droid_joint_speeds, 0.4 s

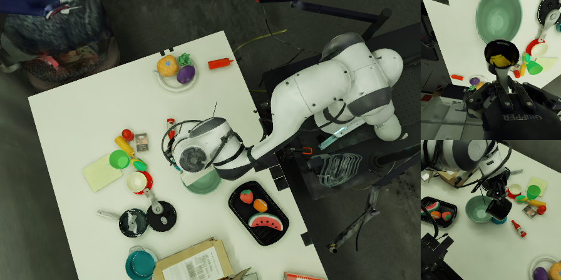R joints 10 14 -7 -104 -24 119 91, 637 -46 257, 6 -36 -93, 97 24 -3, 26. Camera 621 225 1452, -7 -20 -98, -95 33 0

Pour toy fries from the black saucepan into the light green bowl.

[0.47, 0.19, 0.10, -0.05, -0.88, -0.45, 0.98, 1.00]
